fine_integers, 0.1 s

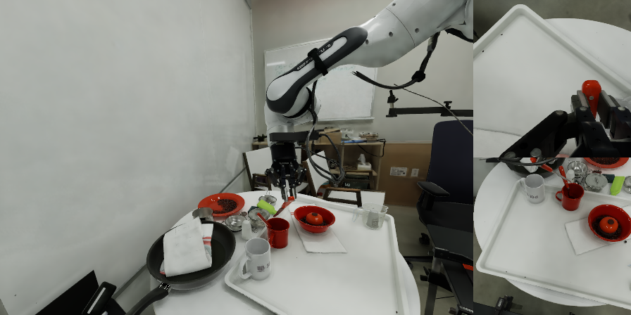R 572 59 265, -30 46 -83, 79 61 5, 17. Camera 406 559 528, 55 -80 -25, -83 -55 -7
57215,5887,26492,-11262,-23543,-4081,1691

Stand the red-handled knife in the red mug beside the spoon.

58583,4956,26346,-11940,-22488,-4034,39
